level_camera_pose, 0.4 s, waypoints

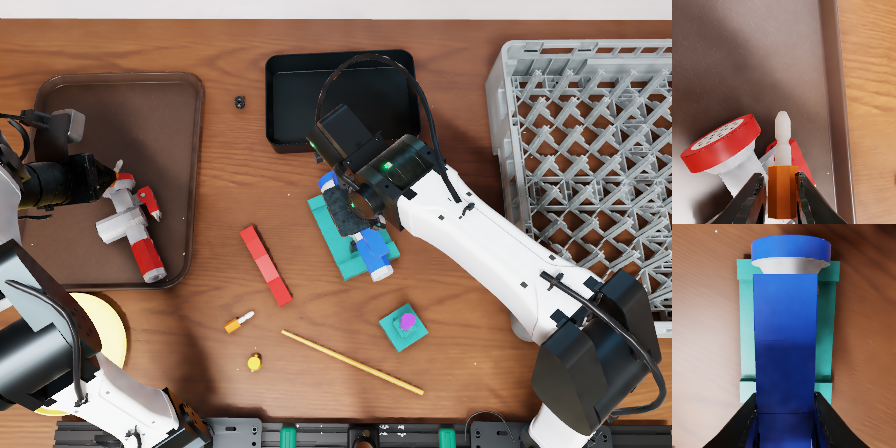R 28 753 294, -12 96 25, 90 0 43, 23. L -355 783 357, 34 82 46, 93 -36 -5, 13. Camera 898, 0 94 34, 100 0 0
R507688324488596525590500543023 L411696339534582546593464495013

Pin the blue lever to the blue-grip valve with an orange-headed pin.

R507691322489597523591500541012 L429689337554574540584455470000
